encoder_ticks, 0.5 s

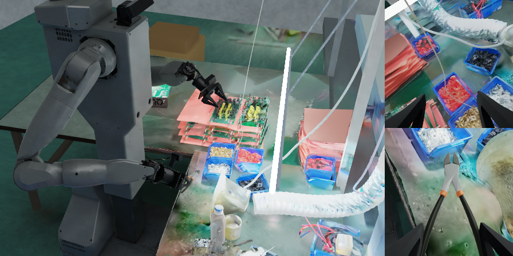R joints 23 -44 11 122 2 -23 41, 375 -168 145, 39 63 -67, 91 -38 18, 59. L joints -24 27 0 -143 1 50 15, 428 193 340, 85 -28 -45, -43 -86 -28, 55. Camera 881 -1455 1362, -28 78 -56, 94 34 0
2311,1546,2169,3437,2068,1788,2510,59,1779,2354,2044,420,2059,2613,2215,55

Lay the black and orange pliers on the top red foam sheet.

2165,1552,2321,3501,2177,1776,2564,35,1754,2618,2029,442,2065,2418,2416,55
